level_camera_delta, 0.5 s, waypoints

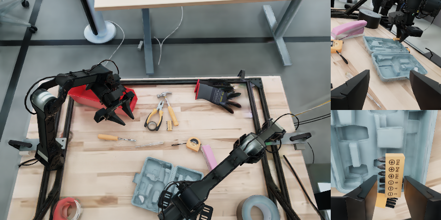R 79 995 74, -2 100 -8, 95 -1 -32, 26. L -141 895 401, 67 23 -70, -63 -32 -71, 47. Camera 1052, 1 89 45, 100 -1 0

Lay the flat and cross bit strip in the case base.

R501510498497500498474 L500500500500500500501
